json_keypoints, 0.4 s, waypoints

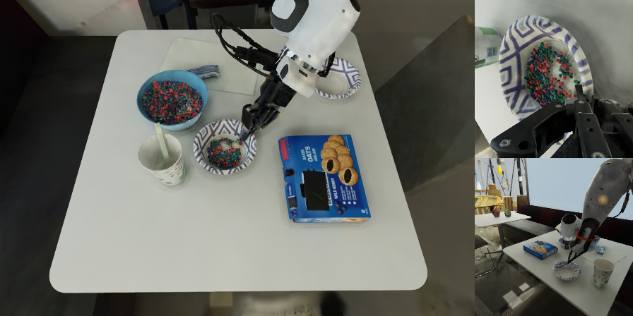R 689 -186 25, 32 -57 -76, -37 66 -65, 7. Camera 1027 -247 580, -45 5 -89, 13 99 0
{"arm": {"points": [650.7, -117.2, 116.0, 693.6, -194.7, 34.0, 683.6, -176.8, 16.3]}}

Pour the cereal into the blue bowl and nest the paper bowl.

{"arm": {"points": [649.7, -115.3, 160.7, 692.5, -192.8, 78.6, 682.5, -174.6, 60.7]}}
